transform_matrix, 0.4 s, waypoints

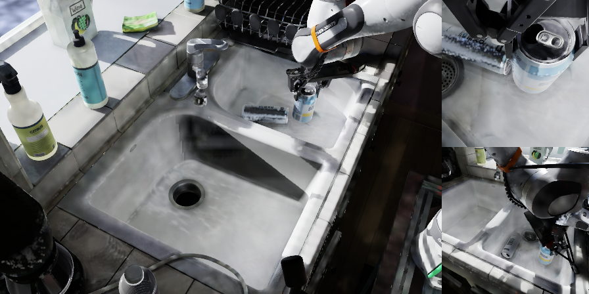R 488 -312 -61, 3 0 -100, -76 -65 -3, 62. Camera 248 707 847, 31 -58 -75, -88 -47 0
matrix: 0.649 -0.760 0.034 0.488 -0.761 -0.649 0.005 -0.312 0.019 -0.029 -0.999 -0.061; gripper: 0.062

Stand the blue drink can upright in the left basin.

matrix: 0.643 -0.766 0.002 0.478 -0.766 -0.643 0.000 -0.310 0.001 -0.001 -1.000 -0.052; gripper: 0.061
